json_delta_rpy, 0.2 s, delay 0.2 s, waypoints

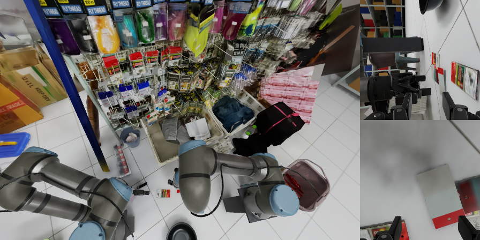R 192 12 66, 0 0 -100, -36 -93 0, 76. L 169 230 114, -17 -97 -17, 3 17 -98, 44. Camera 49 112 1250, 53 -16 -84, -16 -98 8

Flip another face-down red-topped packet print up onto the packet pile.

{"right": {"position": {"x": 2.0, "y": -24.7, "z": 2.0}, "rotation": {"roll": 0.0, "pitch": 0.0, "yaw": 15.4}, "grip": 0.88}, "left": {"position": {"x": 0.2, "y": -0.1, "z": -0.2}, "rotation": {"roll": -0.1, "pitch": -0.1, "yaw": -0.1}, "grip": 0.49}}
